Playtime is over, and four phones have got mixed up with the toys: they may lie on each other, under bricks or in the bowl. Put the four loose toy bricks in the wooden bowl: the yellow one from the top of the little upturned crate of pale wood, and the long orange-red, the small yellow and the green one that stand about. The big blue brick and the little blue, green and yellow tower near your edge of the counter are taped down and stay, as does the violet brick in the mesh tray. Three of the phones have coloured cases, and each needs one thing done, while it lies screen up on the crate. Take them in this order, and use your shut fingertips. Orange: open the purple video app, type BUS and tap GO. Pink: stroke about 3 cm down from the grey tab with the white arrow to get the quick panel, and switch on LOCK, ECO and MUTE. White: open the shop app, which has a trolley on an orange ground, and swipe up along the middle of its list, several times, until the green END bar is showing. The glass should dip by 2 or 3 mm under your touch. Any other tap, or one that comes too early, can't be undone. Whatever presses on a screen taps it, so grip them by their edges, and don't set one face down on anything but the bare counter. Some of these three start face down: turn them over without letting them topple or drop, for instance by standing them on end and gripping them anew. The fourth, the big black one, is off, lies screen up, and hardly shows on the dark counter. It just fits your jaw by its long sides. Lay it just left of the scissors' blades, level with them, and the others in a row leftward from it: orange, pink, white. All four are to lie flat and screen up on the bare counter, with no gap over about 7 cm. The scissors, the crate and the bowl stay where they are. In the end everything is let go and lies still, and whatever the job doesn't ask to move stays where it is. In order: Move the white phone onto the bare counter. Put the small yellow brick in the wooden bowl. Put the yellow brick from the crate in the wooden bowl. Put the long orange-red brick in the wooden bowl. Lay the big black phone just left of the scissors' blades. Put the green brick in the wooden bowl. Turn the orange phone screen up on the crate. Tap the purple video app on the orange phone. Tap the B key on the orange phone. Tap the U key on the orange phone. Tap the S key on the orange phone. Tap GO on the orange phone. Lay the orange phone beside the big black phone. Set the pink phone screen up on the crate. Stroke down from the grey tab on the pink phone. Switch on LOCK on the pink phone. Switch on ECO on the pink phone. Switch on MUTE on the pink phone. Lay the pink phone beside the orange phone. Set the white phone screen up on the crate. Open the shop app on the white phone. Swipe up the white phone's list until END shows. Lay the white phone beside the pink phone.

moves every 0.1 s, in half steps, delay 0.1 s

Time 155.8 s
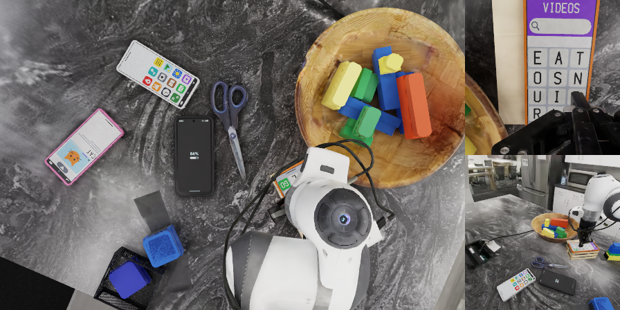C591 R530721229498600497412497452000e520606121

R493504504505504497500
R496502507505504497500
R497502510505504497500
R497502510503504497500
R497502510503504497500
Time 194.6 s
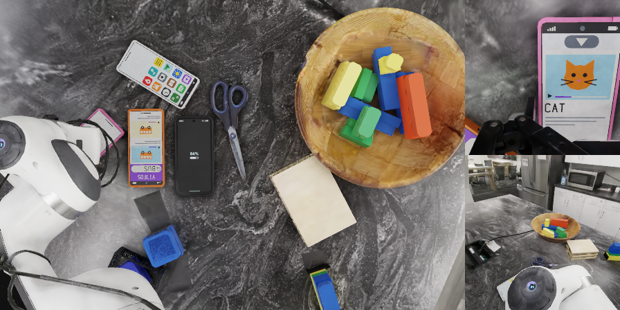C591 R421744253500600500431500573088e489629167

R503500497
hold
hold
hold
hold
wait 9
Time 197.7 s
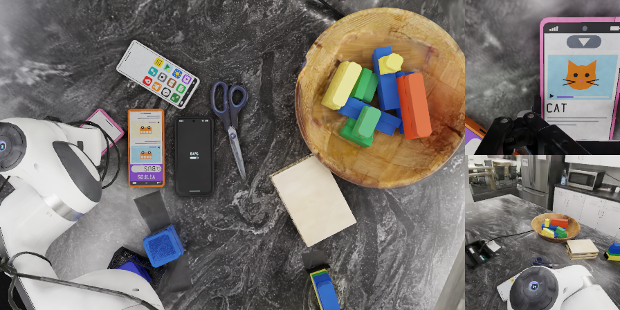C591 R422744253500600500431500573076e490628166

R539418489498488499490
R571408480498476499490
R592416474498470499490
R602428468496468501490
R600440461496468501490
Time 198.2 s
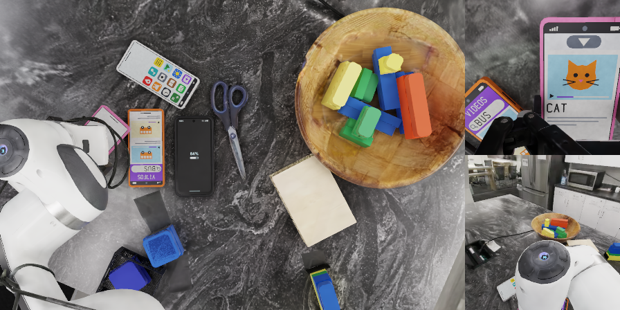C591 R430733253501600502425500566076e494623161

R569458465495476503490
R564458463494476505490
R564456463494474505490
R574452464494470505490
R557458469494476505490
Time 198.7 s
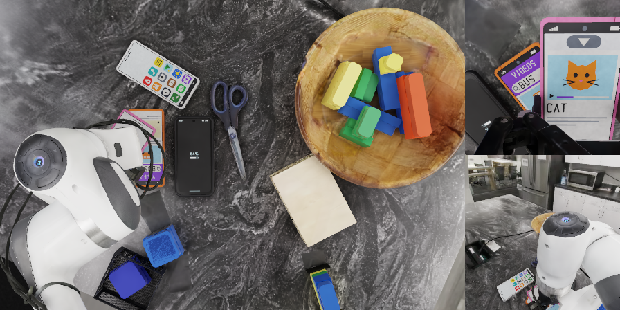C591 R445726249503600502416501554076e502615152

R562458469494476505490
R566458468496472505490
R577456467496470505490
R561462471496476505490
R564464469496474505490
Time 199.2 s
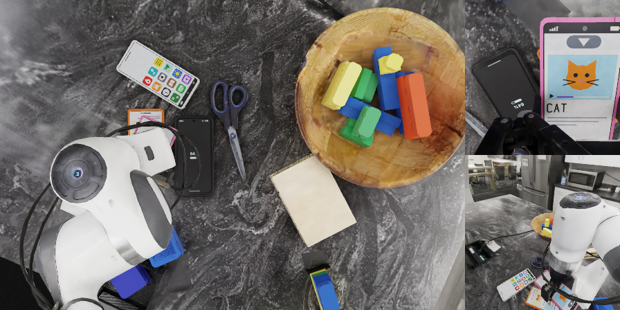C591 R459720245503600501409502541076e507611144

R568468468496472505490
R579470468496468505490
R561474472496474505490
R565474472496474505490
R568474470496472505490
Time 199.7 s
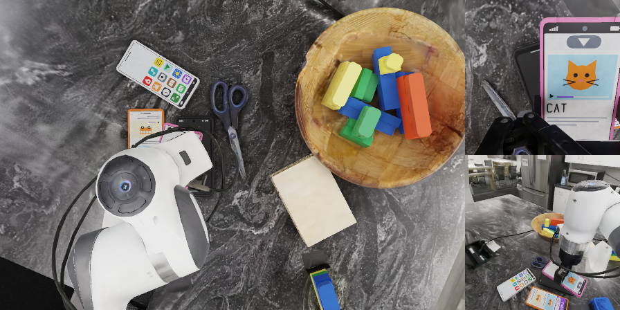C591 R473717242503600501404502527076e512608136

R576474469496468505490
R559476476496474505490
R562476475498474506490
R564474474498472506490
R576474471498468506490
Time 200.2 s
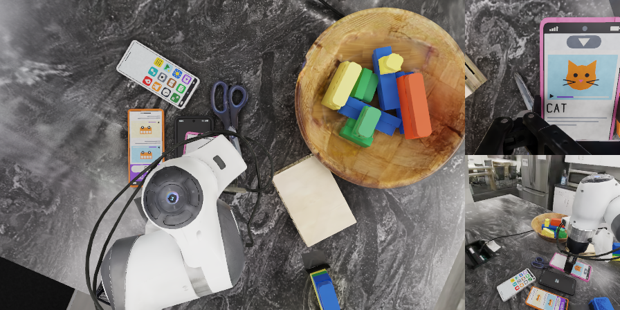C591 R487716238503600500401503512076e515607129

R559476478498474506490
R561474477498474506490
R564474476498472506490
R577474475498468506490
R558476480499474504490
